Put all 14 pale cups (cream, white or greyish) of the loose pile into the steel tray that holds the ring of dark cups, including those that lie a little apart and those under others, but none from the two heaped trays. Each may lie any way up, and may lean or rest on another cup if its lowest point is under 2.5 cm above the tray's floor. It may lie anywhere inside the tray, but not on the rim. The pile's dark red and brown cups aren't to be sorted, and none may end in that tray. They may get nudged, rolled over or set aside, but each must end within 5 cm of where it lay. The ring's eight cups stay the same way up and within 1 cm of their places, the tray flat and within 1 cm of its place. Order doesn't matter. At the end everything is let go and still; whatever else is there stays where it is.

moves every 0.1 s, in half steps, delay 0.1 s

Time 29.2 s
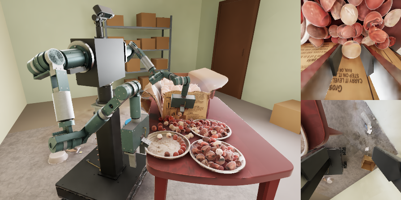C520 R487608389502600495464496407080e424593404 L552621523496594535400494503032e522561576

L425482406476476509500
L416498399474474510500
L409502397473472512500
L411502403475472513500e483510489
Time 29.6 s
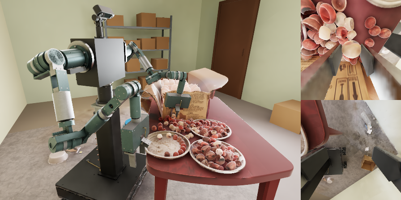C520 R488608389502600495464496407080e424593404 L534618501484598513402486483032e516562569

L409502399476470515500e488506492
L415500404478472515500
L411504403477472519500
L413508404477472519500
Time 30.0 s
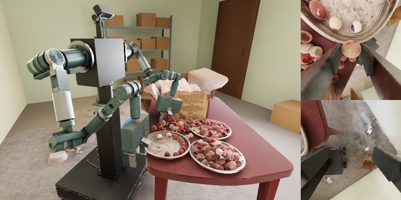C520 R488608389502600495464496407080e424593404 L518618481473596492410472468032e513565567

L438534431484480514500
L455562455491488510500
L478568480498494505500
L496562500
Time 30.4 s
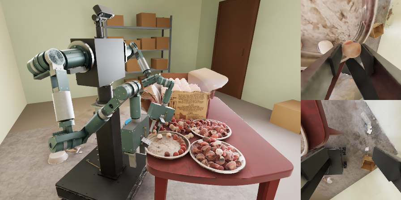C520 R488608389502600495464496407080e424593404 L505626467466591477418459460032e510567566

L499546503
L499528503
L500512500
hold
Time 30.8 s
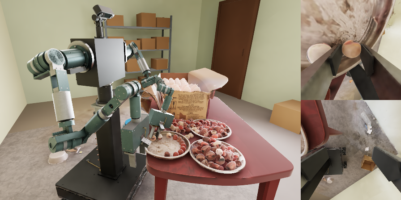C520 R488608389502600495464496407080e424593404 L504635467465591477418459460032e510568566

hold
hold
hold
L498500501500500500514
L500500500500500500506
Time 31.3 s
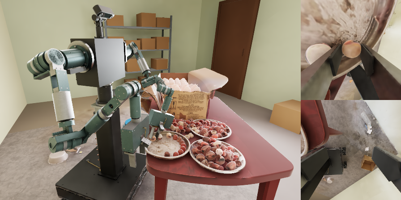C520 R488608389502600495464496407080e424593404 L504635467465591477418459460037e510568566

L506488504
L509474507
L525450516501502497500
L538430527
